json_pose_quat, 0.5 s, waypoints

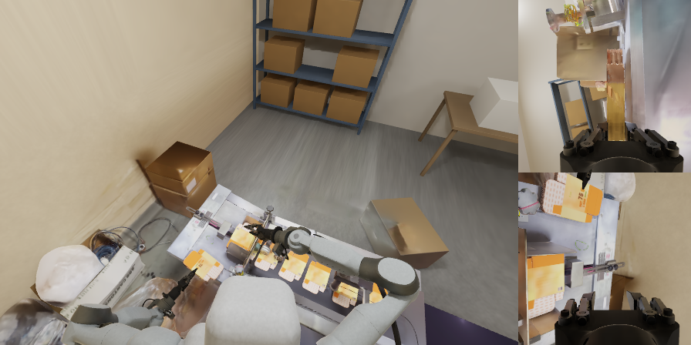R 542 38 346, 43 74 -52, 9 54 84, 49. L 421 318 84, 86 -49 -8, 5 25 -97, 24. Camera -58 -47 1362, 70 4 -71, 8 -100 1
{"right": {"position": [0.542, 0.038, 0.346], "rotation": [0.171, 0.143, 0.860, 0.460], "gripper": 0.049}, "left": {"position": [0.421, 0.318, 0.084], "rotation": [0.408, -0.290, 0.677, -0.540], "gripper": 0.024}}

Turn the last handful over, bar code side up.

{"right": {"position": [0.543, 0.038, 0.346], "rotation": [0.171, 0.143, 0.860, 0.459], "gripper": 0.050}, "left": {"position": [0.489, 0.253, 0.258], "rotation": [0.346, -0.475, 0.516, -0.623], "gripper": 0.000}}
